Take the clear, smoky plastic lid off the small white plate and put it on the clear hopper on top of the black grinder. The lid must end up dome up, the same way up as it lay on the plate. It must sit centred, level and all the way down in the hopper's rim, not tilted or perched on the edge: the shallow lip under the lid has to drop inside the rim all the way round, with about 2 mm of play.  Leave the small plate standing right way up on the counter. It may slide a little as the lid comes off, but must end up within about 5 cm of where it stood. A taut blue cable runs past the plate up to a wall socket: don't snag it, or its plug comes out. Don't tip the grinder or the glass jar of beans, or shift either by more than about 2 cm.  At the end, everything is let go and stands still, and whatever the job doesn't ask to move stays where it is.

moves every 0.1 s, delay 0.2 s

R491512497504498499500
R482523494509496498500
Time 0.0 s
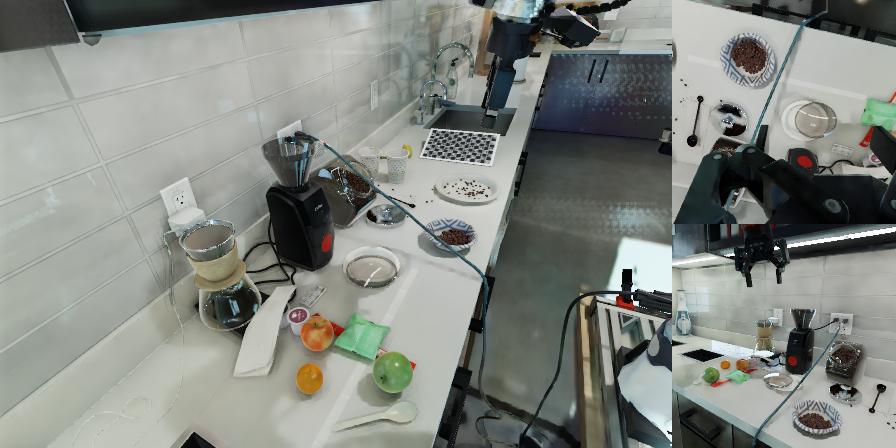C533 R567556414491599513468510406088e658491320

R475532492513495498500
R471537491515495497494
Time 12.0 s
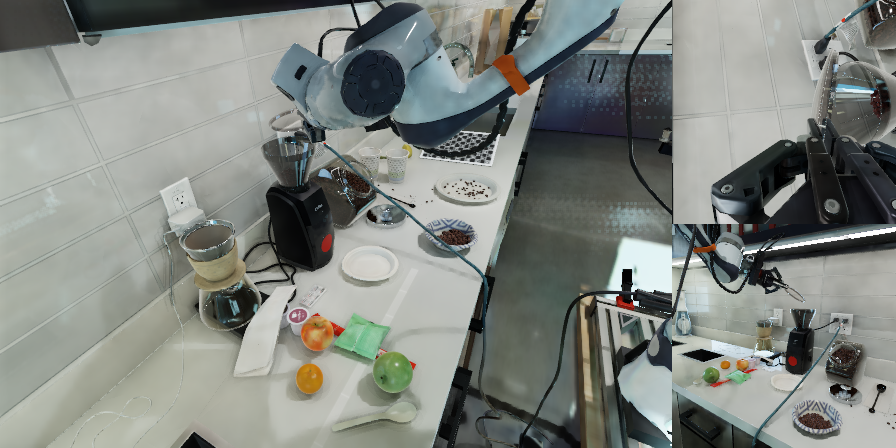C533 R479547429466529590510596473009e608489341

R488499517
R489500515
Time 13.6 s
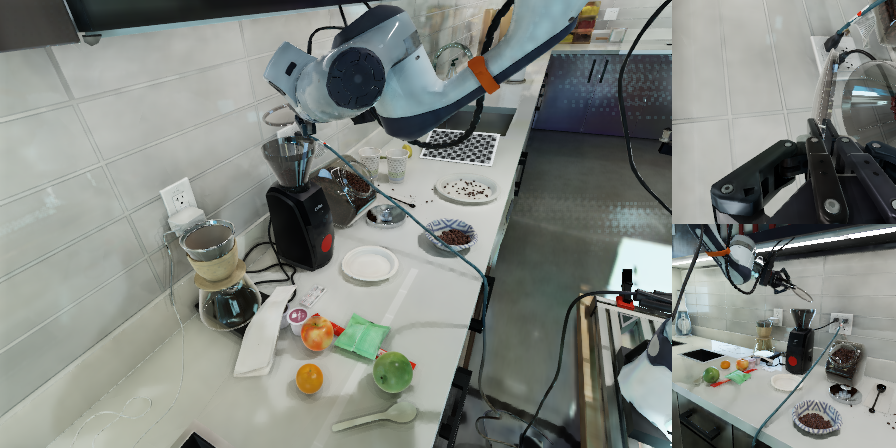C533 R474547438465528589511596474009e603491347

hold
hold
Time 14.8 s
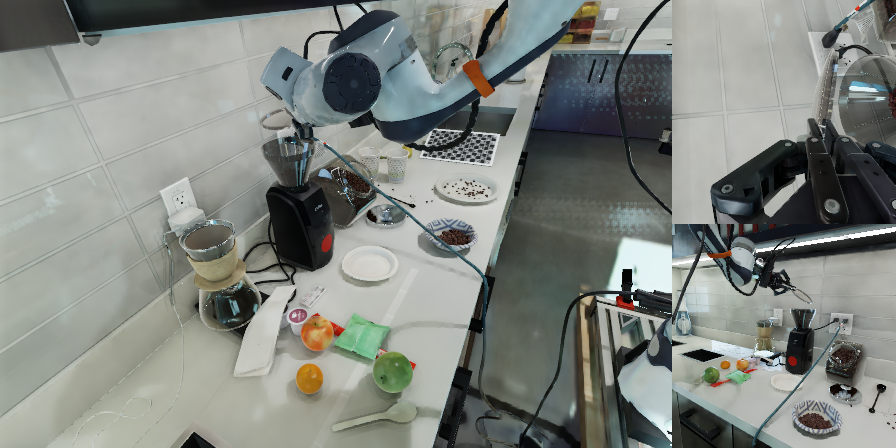C533 R472549438465529589512596474009e601492348

R492508512
R493507511
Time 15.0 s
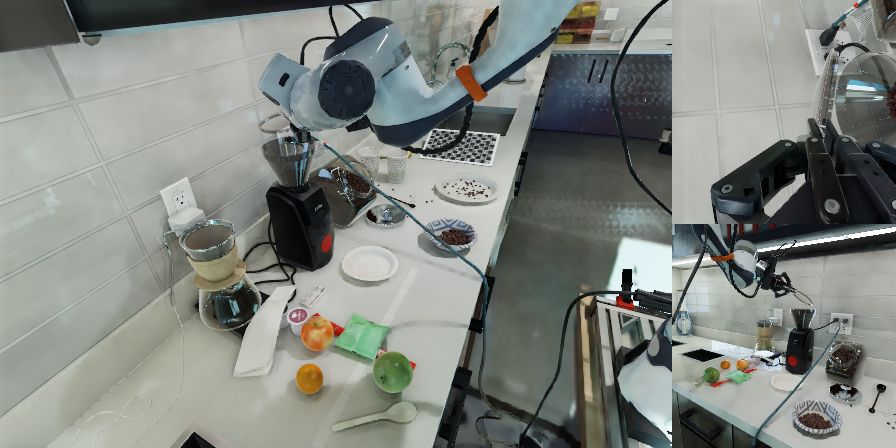C533 R471551440465529589513596474009e600493350

R494507509
R495507508500501503491
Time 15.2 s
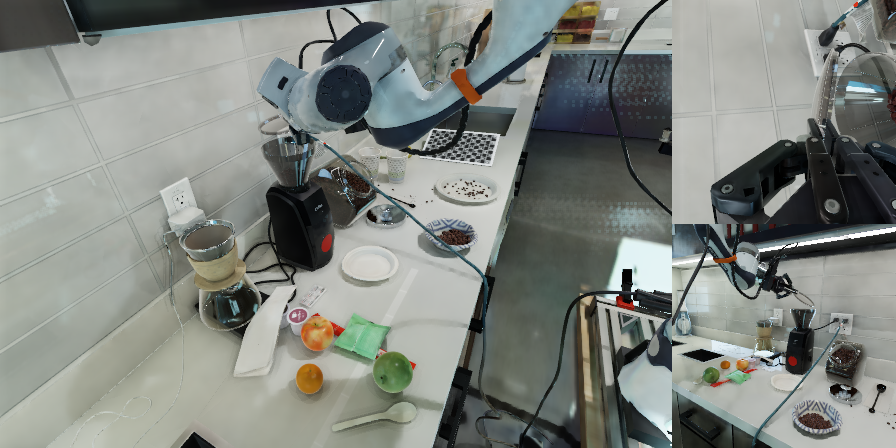C533 R470552441465529589513596474009e598494351

R495508507500501503491
R496505505500501503491
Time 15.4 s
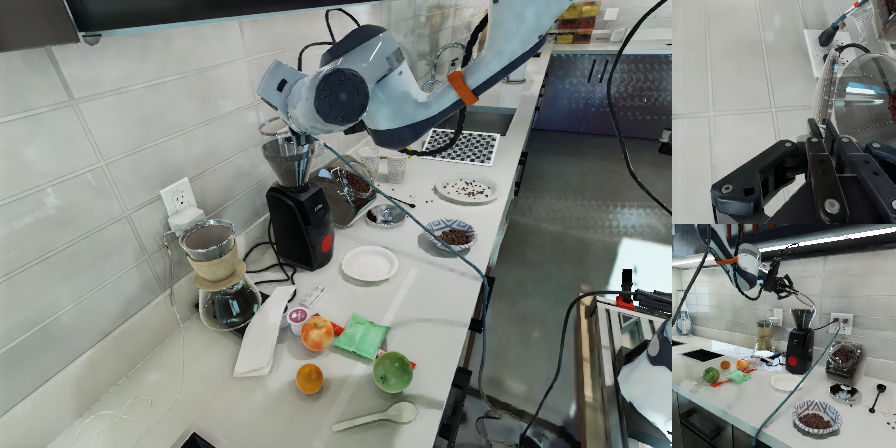C533 R470553442465529589513596474009e598495351

R496503504500501503491
R497501503500501503491
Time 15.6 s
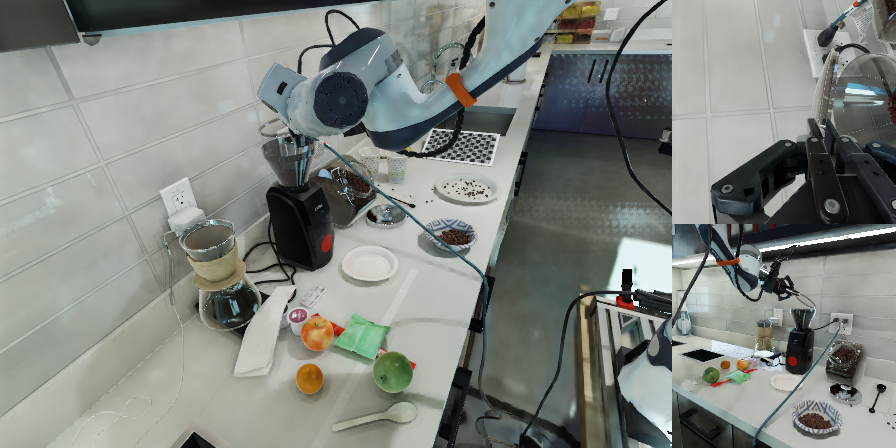C533 R469554443465529589513596474009e597495352

R497500502500501503491
R497500502500501503491
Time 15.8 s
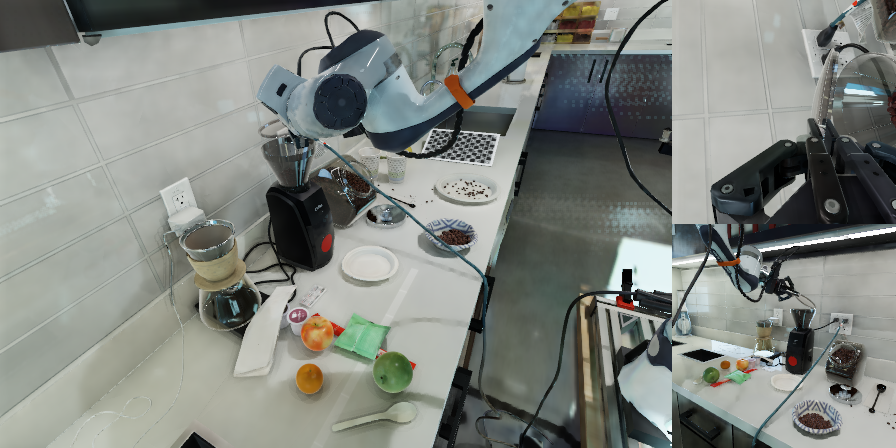C533 R469555443465529589513596474009e597495352

R498501502500501503491
R498501501
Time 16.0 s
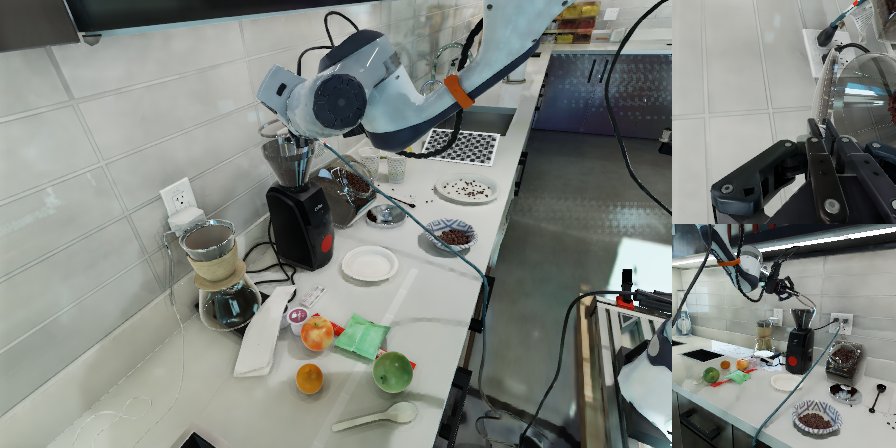C533 R469555444465529589513596474009e597496352

R499501501
hold
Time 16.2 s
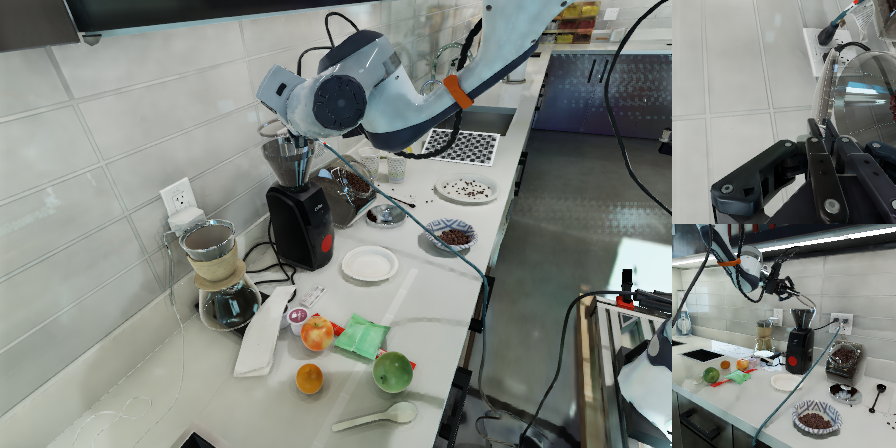C533 R469555444465529589512596474009e596496353

hold
hold
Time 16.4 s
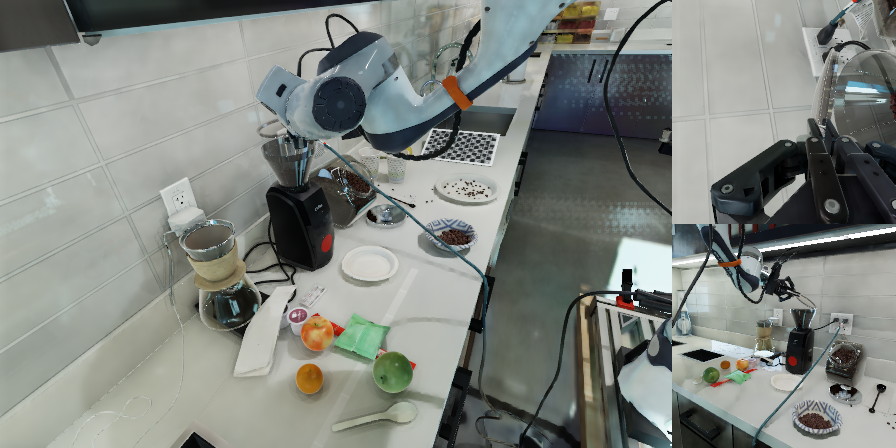C533 R468555444465528589511596474009e596496353

hold
hold
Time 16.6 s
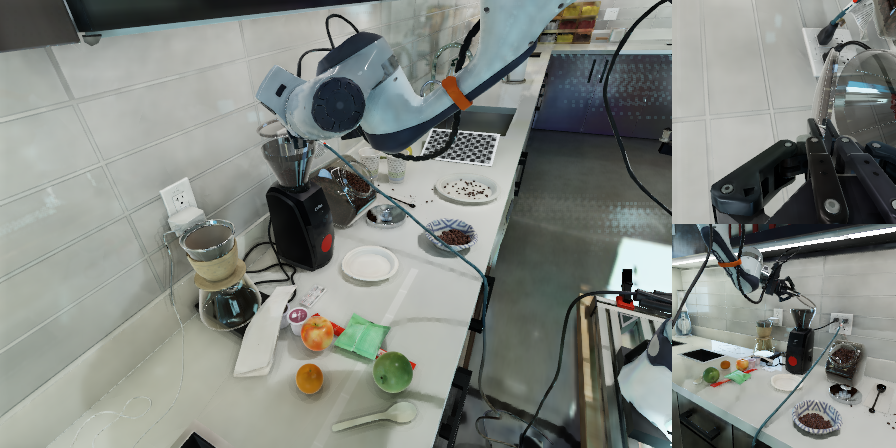C533 R468555444465528589510596474009e596496353

hold
R500503500
R500506500
R500507500
R501506500
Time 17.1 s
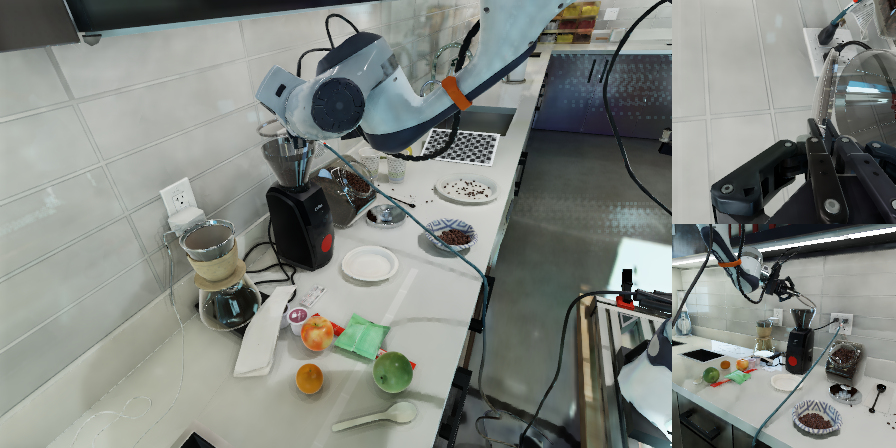C533 R468555444465528589510596474009e596496353

R501504499
R501502499
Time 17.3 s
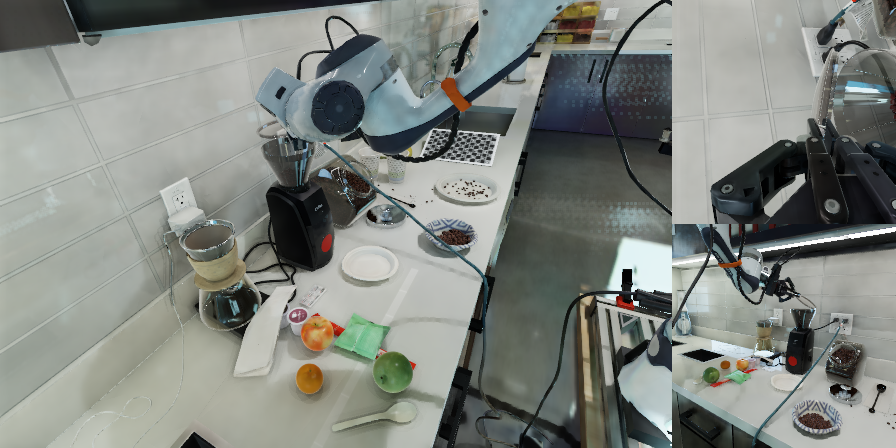C533 R468556444465528589510596474009e595496353

hold
hold
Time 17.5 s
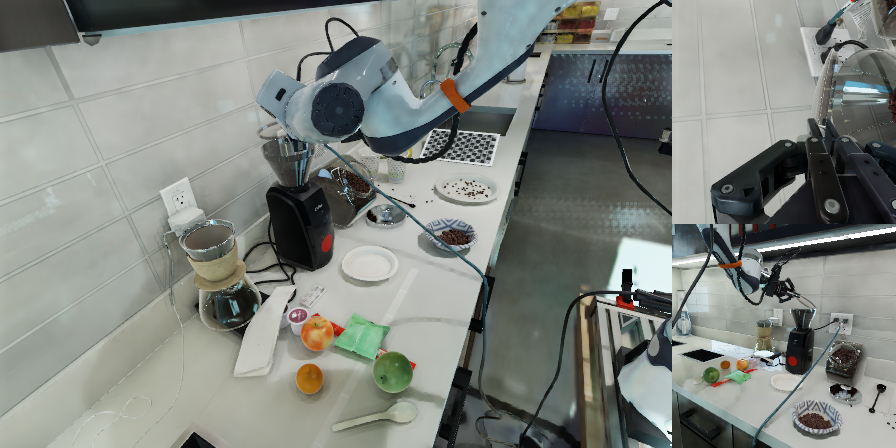C533 R468557444465528589510596474009e595496353

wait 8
R501498501500500500514
R500494503500500500508
R500498501498500499516
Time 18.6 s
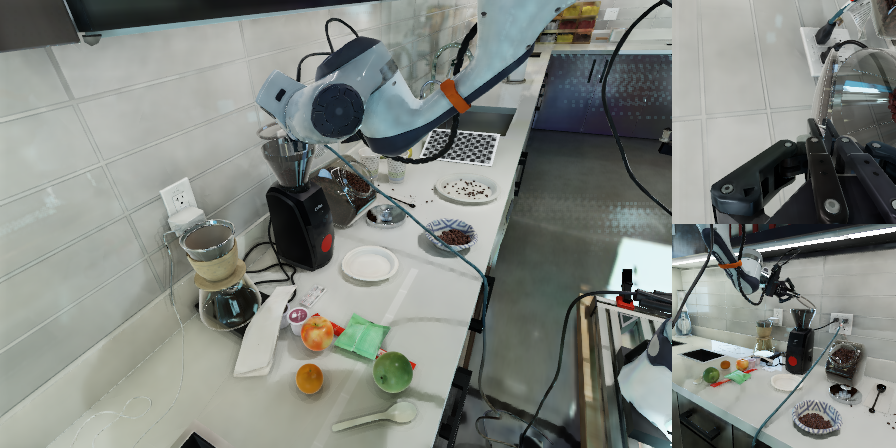C533 R468557444465528589510596474009e595496353

R501502500496500498507
R502509498493500497514
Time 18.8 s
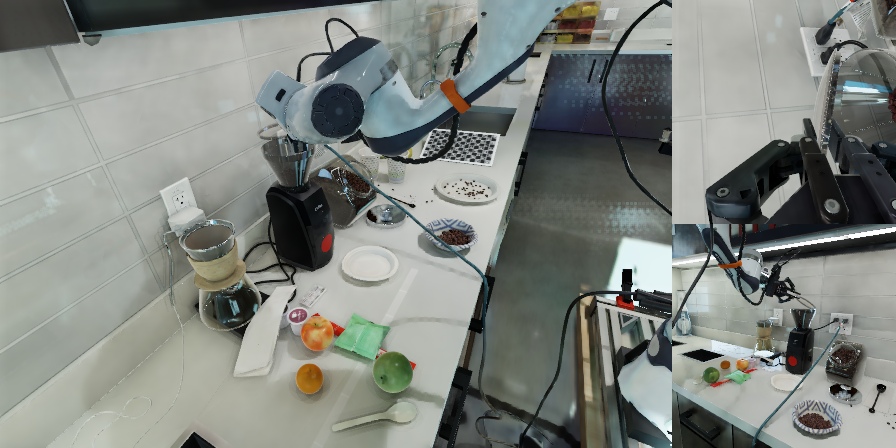C533 R468557444465528589510596474017e595496353

R502515496490499496510
R501520496489498495512
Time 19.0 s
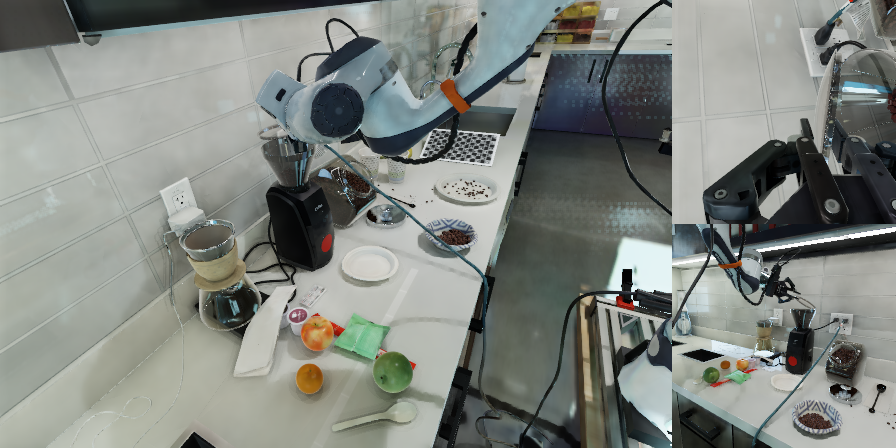C533 R468557444465528589510596474022e595496353

R501524497488498494506
R501524499489498494508
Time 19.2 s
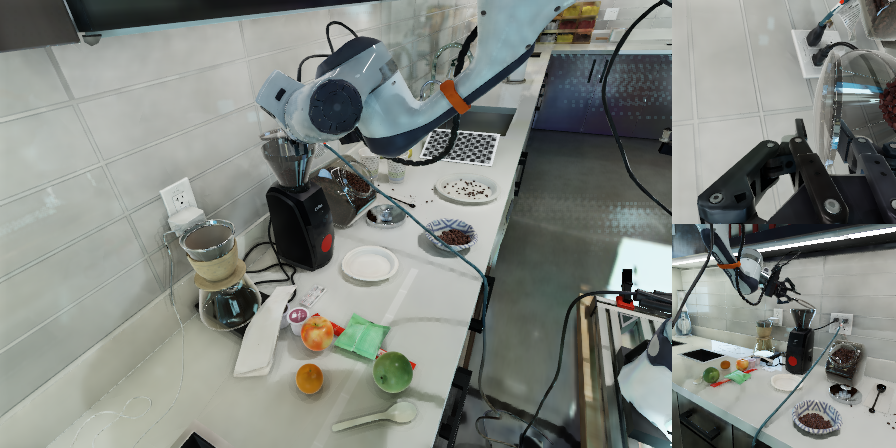C533 R469558444466531589510595471031e595496353

R500522499489498495500
R499513497492498496506
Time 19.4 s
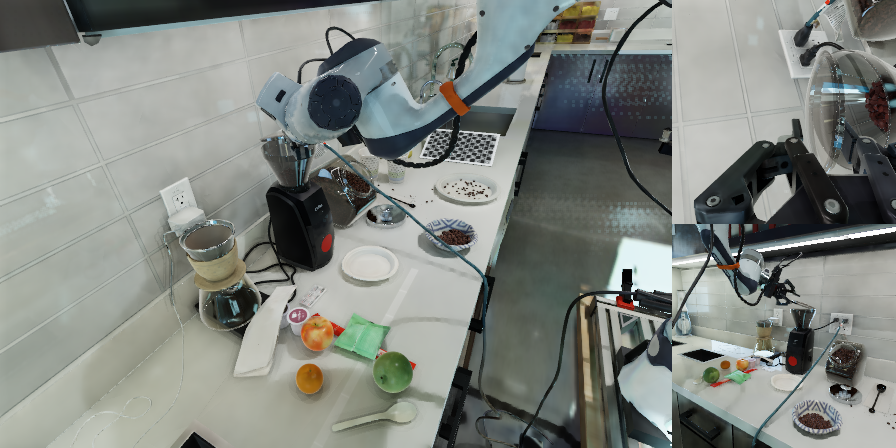C533 R469562443467537587513593465037e595497354

R499505495494497497500
R499499493496497498505
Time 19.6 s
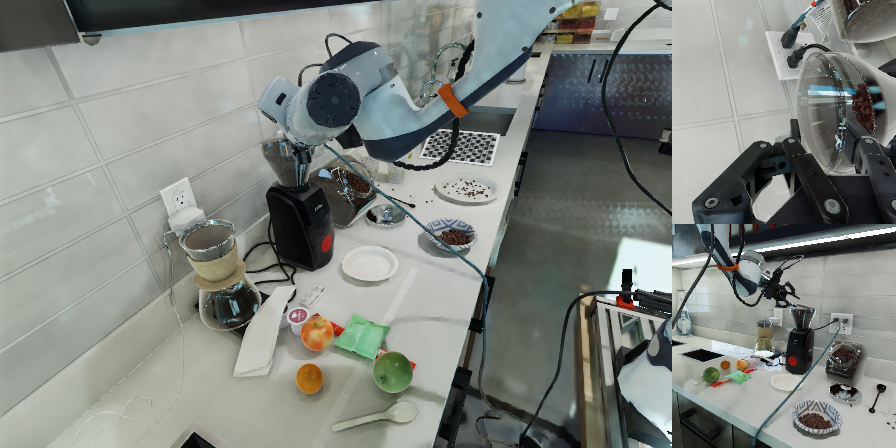C533 R470566443468541585514591461040e595497354

R500496492497497499500
R501495491497497499505
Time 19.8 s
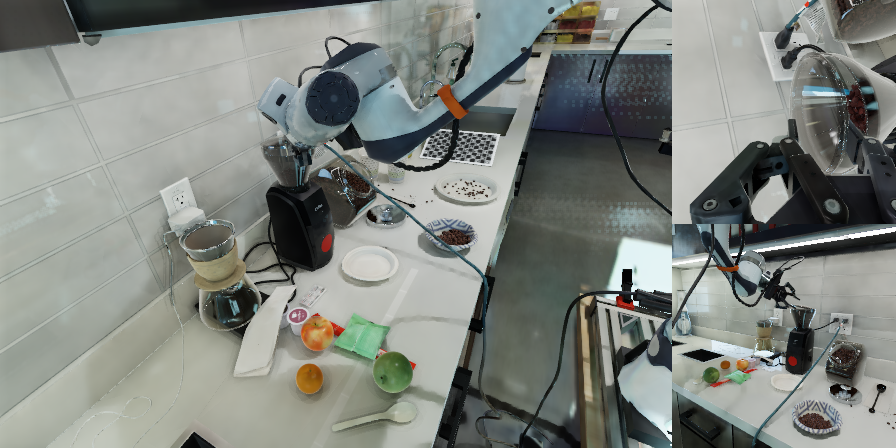C533 R470567442469543585515590460043e595497354

R502494489498498499500
R504490486498498498509
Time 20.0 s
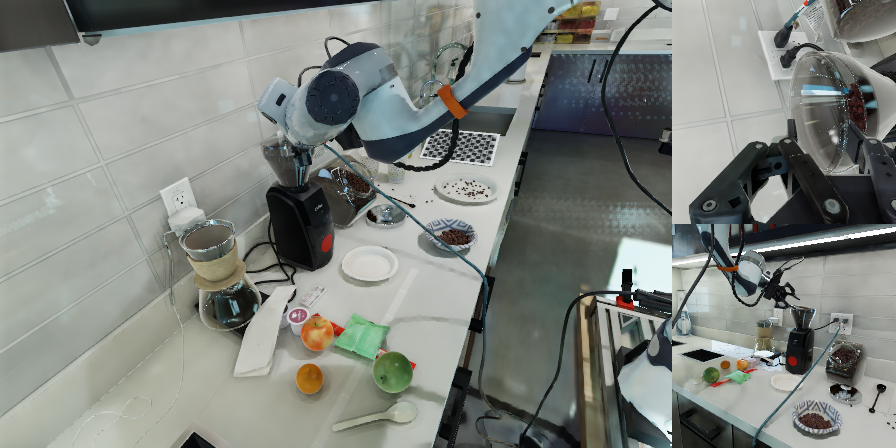C533 R470567442468543584515590459045e595497354

R506488483497498498507
R510485476498498498516
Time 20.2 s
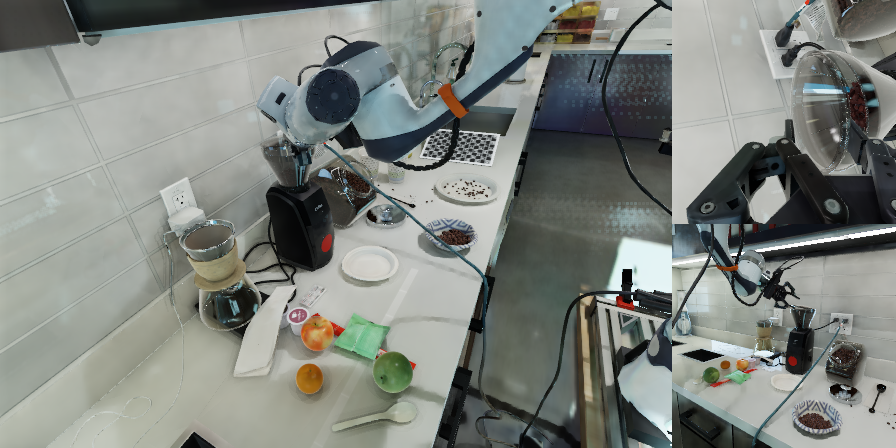C533 R470566441468543584515590459049e595497354

R514484470498498498511
R513487475498498498509
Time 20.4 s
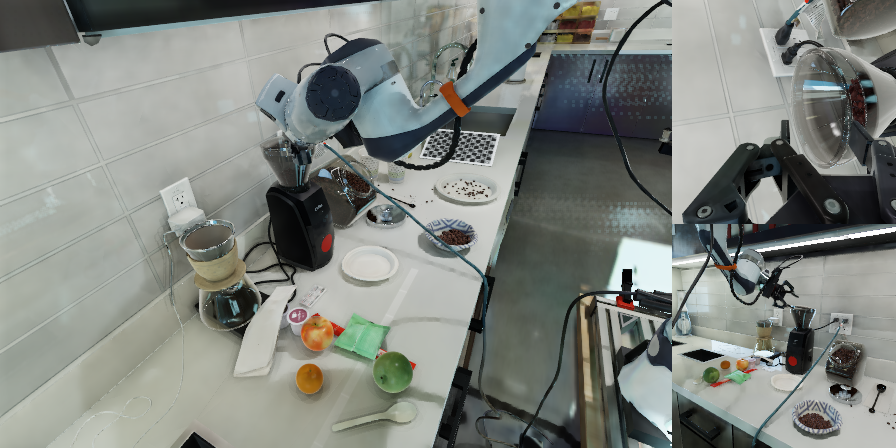C533 R470565440468544584515590459056e596496353

R514487475499499498518
R515489477499499497518
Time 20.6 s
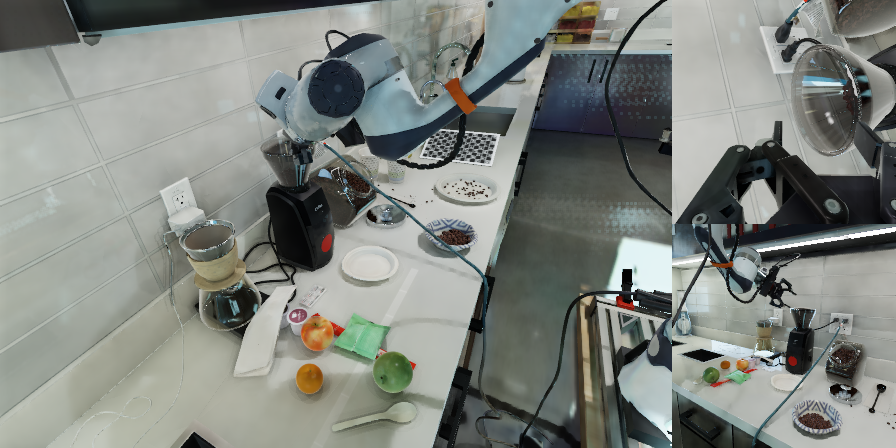C533 R470563436467544584515590459066e598495351

R514491477499500497515
R514492479499500497506
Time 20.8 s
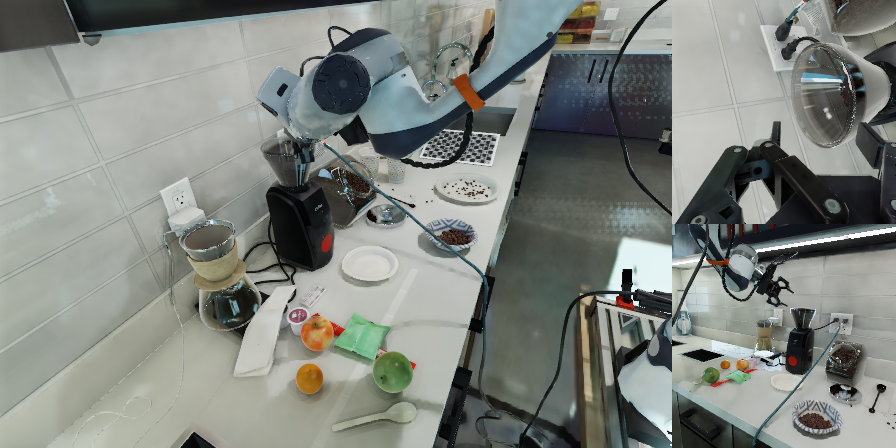C533 R471561433466544583515590459073e599493349

R512493483
R511493485499500498505
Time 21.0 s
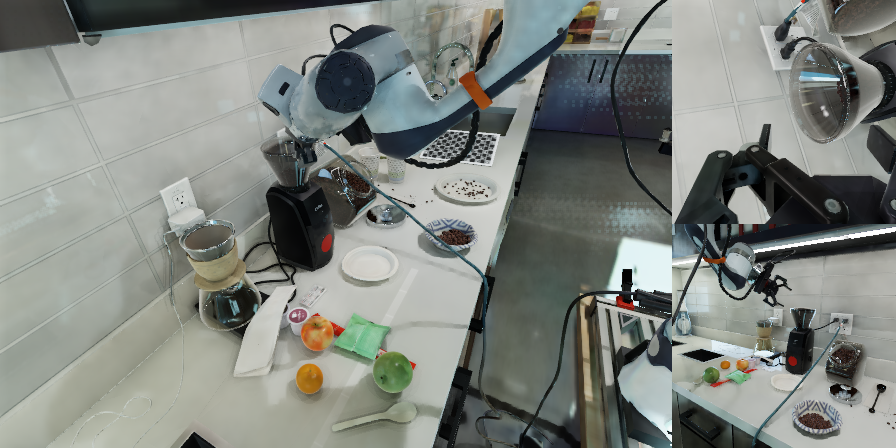C533 R473561431466544583515590459084e601493348

R510494487499500498505
R510494487
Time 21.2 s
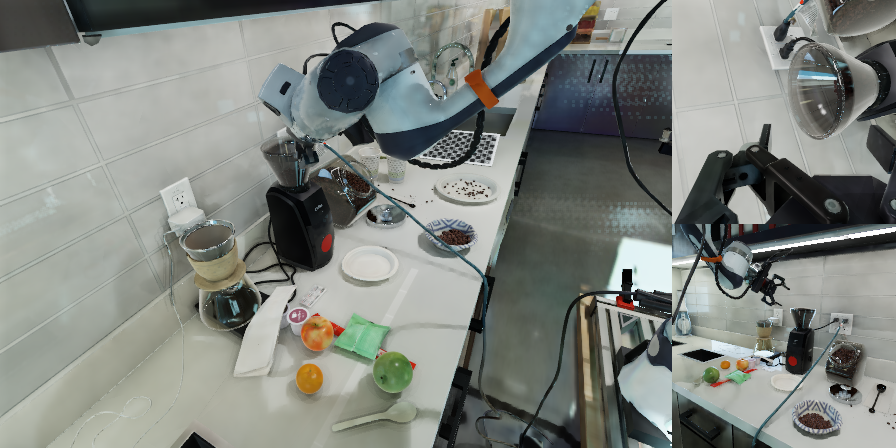C533 R473560429467544583515590459085e602492346

R509494487
R509494486
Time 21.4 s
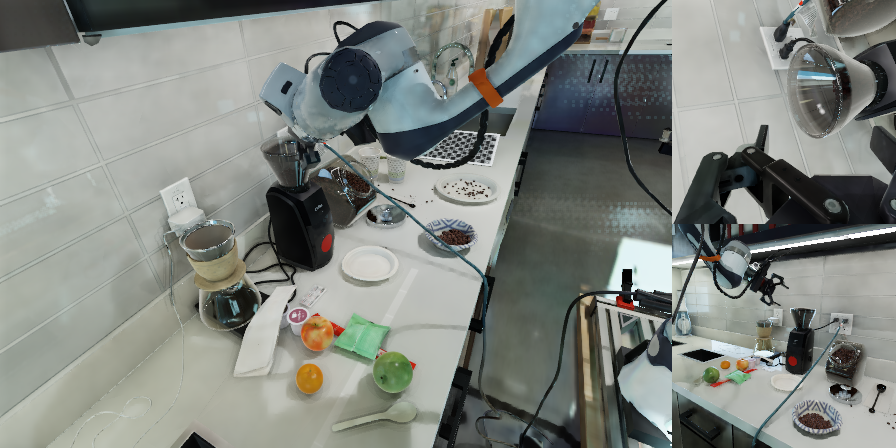C533 R474560427467544583515590459089e603491346

R508494488
R507495491
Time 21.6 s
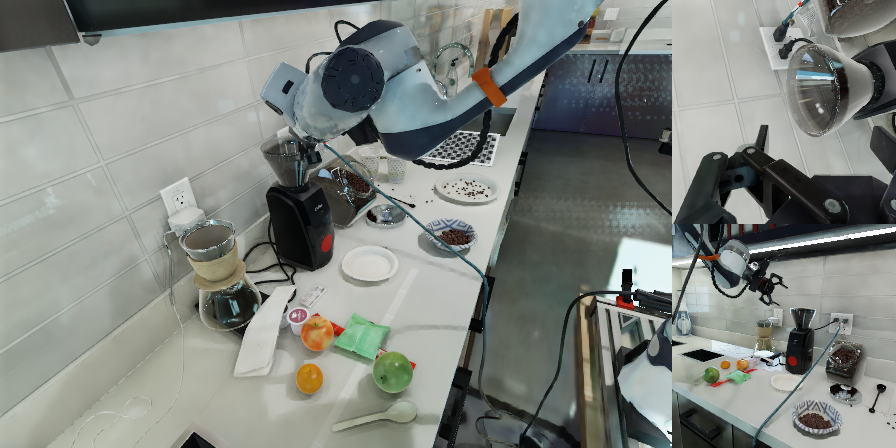C533 R475559426467544583515590459089e604491345

R506496493
R505496495
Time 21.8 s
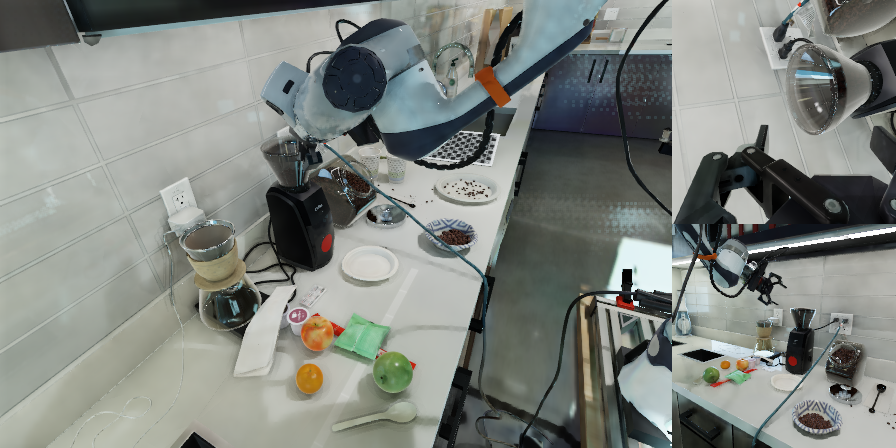C533 R475559425467544583515590459089e604491344

R505497495
R504496496
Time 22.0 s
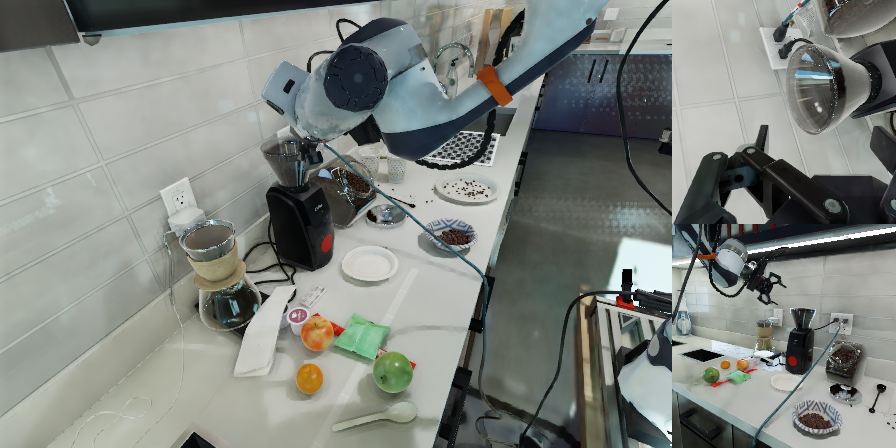C533 R475559425467544583515590459089e604490344

R503497497
R502498499
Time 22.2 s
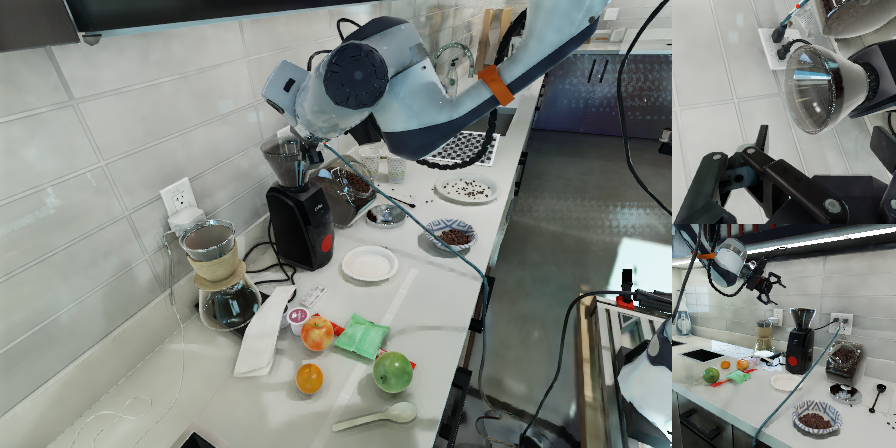C533 R476558424467545583515589458089e605490343

hold
R500501502
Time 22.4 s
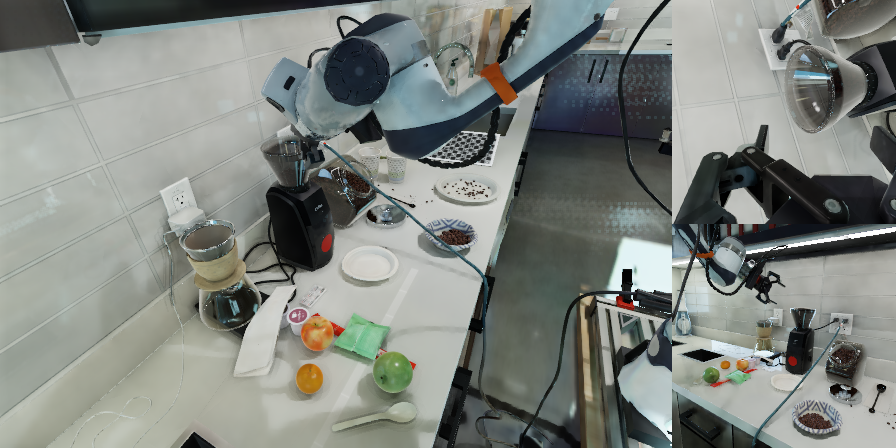C533 R476558423467545583516589458089e606490343

R500501502
hold
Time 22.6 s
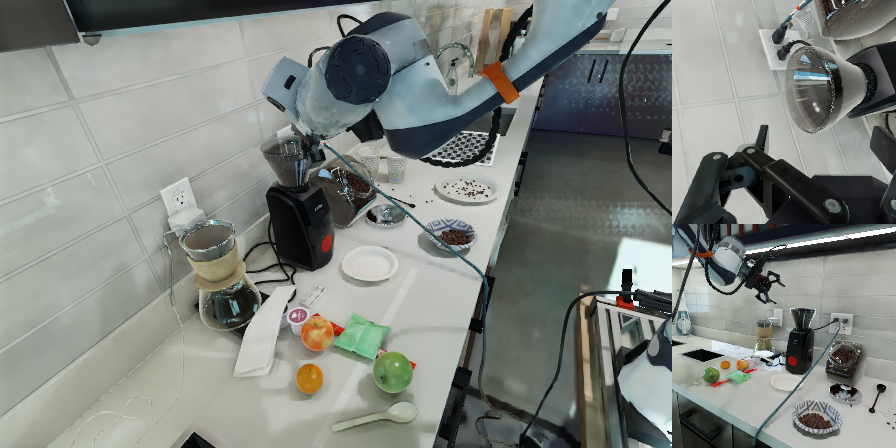C533 R477558423467545583516589458089e606490343

hold
R498501500
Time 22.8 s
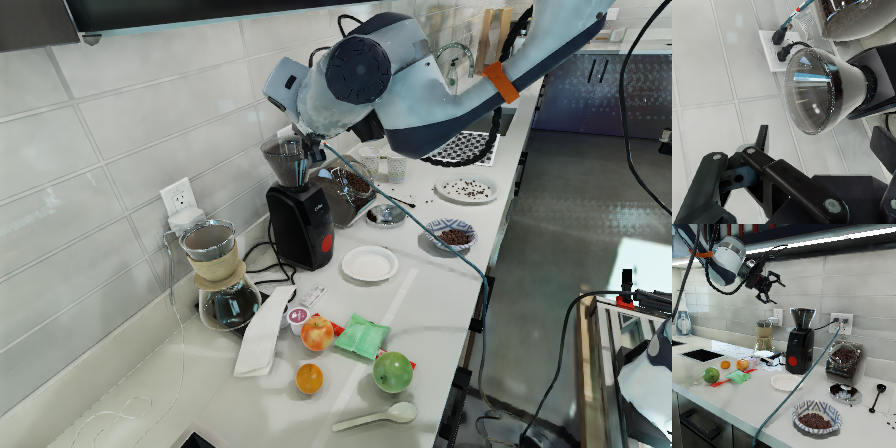C533 R477558424468545583517589458089e606490343

R498501500
R498501500
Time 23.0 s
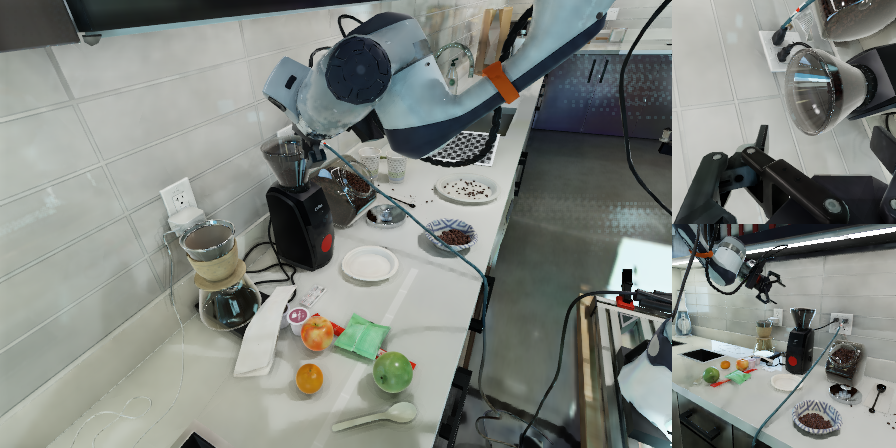C533 R477558424468545583517589458089e606490343

hold
hold
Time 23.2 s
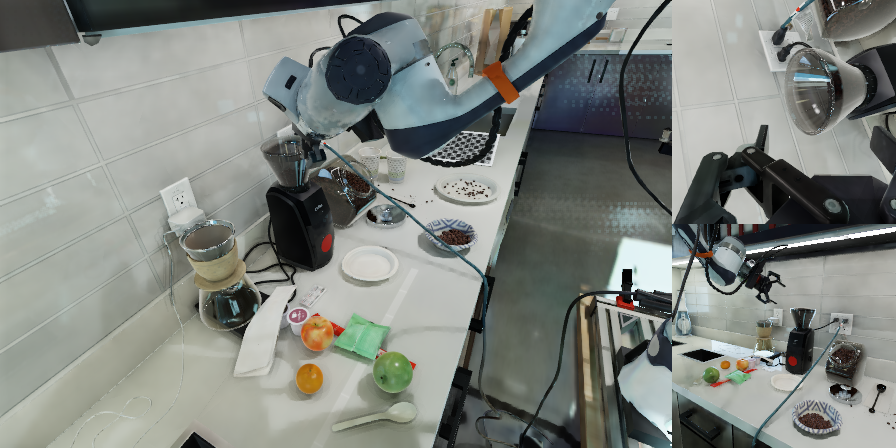C533 R477558424468545583517589458089e606490343

hold
hold
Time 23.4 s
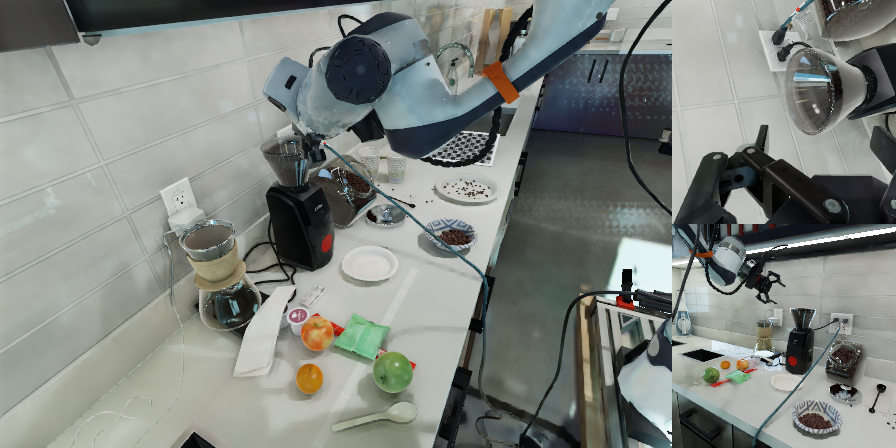C533 R477558424468545583517589458089e606490343

hold
hold
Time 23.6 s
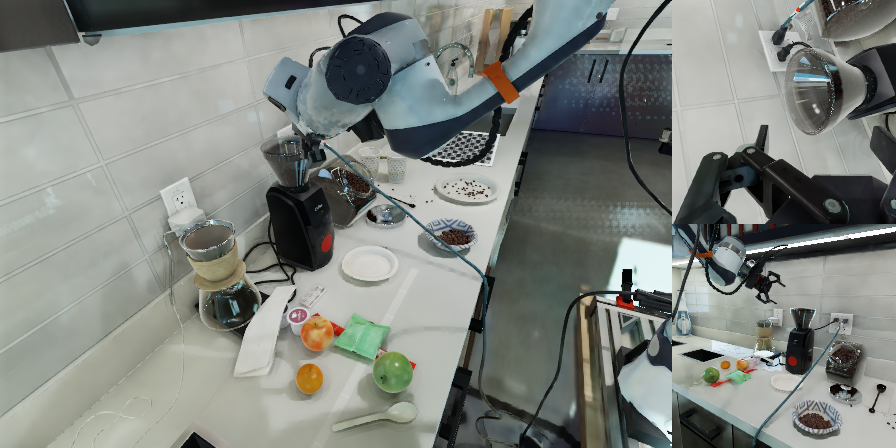C533 R477558424468545583517589458089e606490343

hold
hold
